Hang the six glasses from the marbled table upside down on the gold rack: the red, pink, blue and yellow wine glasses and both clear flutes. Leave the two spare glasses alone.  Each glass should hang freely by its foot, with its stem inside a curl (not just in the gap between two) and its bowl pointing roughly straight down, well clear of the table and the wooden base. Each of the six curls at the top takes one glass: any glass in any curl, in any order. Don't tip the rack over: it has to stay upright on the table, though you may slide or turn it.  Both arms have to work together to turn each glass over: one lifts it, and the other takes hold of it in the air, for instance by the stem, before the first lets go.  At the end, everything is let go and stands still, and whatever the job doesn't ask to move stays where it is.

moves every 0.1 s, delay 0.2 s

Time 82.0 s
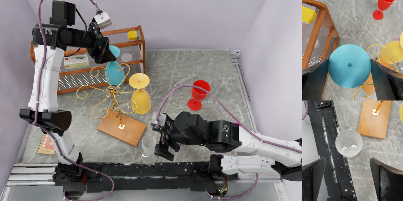C559 R504680312421559519523500597082 L463642390579549537543499410075

L500502503
L500501503
L500500503
L500500503
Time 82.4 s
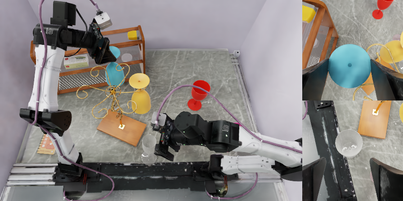C559 R504680312421559519523500597082 L463642390579550537543499410075

L500500503
L500500503
L500500502
L500500502
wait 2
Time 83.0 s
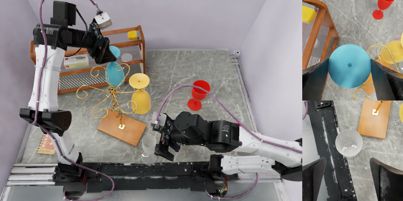C559 R504680312421558519523500597082 L463642390579549537543499410075

R498505501 L503501494501501501490
R495509503500501499500 L506501487503503501490
R493510504 L505501480503503501490
R490508505 L503496474505504500490
R489506505500502500500 L503488471509504500490
R489507506 L503487470509504500490
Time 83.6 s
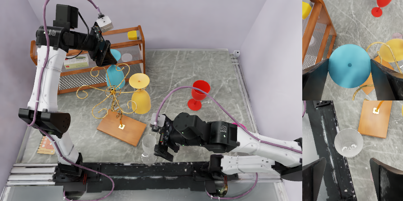C559 R503682312422559519523500597082 L463646389578551535543496410075

R490506506 L504490471508505500490
R490506506 L505493473507505501490
R490507506 L506497475506505502490
R490507506499503501500 L507499475505506502490
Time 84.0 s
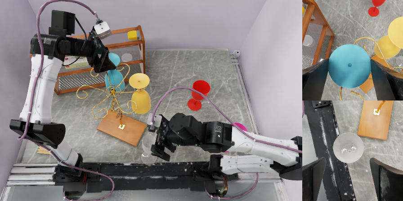C559 R501684313422560519523500597082 L463643380579549536540502409075

R490508505 L510499475505506503490
R490507505 L512499477504506504490
R490506505 L516498482503507504490
R490506505 L518498486503506505490
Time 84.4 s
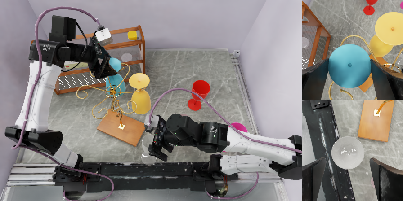C559 R499686314422559519524500597082 L465644375581549533536505407075

R491506504 L518499493501505505490
R491507504 L519499497500504505490
R491507504 L518501503498502505490
R491507503 L516504506496501505490
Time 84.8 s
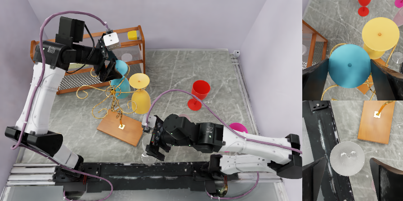C559 R497688314422559519524500597082 L472642371582550529528508404075

R491506503 L513504509495499505490
R492506503 L510503510495498504490
R492505502 L506503513494497503490
R493506502 L503503514493496502490
